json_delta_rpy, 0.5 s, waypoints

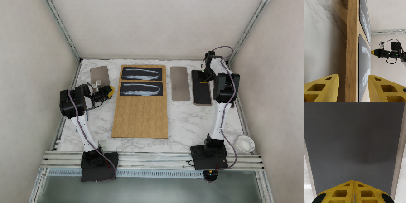R 466 -374 37, 13 -1 -99, -14 -99 -1, 0. L 436 239 50, 51 -84 -19, -2 -23 97, 32. Camera -195 44 979, 49 -5 -87, -8 -100 1

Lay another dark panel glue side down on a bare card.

{"right": {"position": {"x": -7.4, "y": 1.1, "z": -41.9}, "rotation": {"roll": 0.4, "pitch": 2.9, "yaw": 0.0}}}
